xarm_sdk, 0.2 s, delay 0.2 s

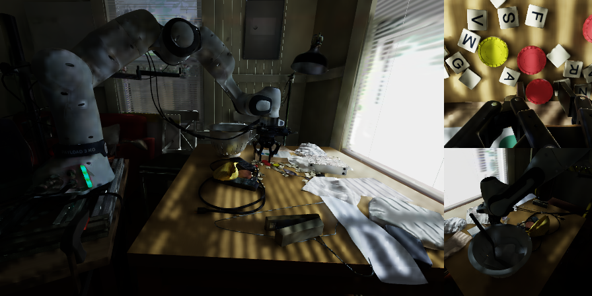R 726 25 14, -1 0 -100, -86 50 1, 42. Camera 182 -676 324, 38 88 -28, 92 -40 2
arm.set_servo_cartesian([725.5, 24.6, 14.3, 179.4, -0.5, -120.1])
arm.set_gripper_position(407)

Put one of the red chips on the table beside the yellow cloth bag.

arm.set_servo_cartesian([724.8, 24.1, 20.3, 179.8, -0.1, -120.1])
arm.set_gripper_position(0)
